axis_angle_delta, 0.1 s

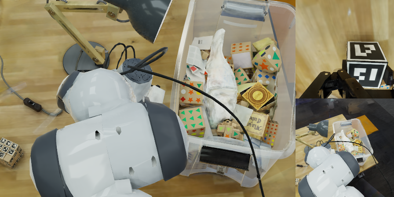R 556 -123 56, 15 19 -97, -81 59 -1, 58. Camera 1 22 1237, 44 -21 -87, -42 -91 0

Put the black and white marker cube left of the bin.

position: 1.1 0.2 0.9; rotation: 0.42 -0.90 0.15 1.3; gripper: 1.8
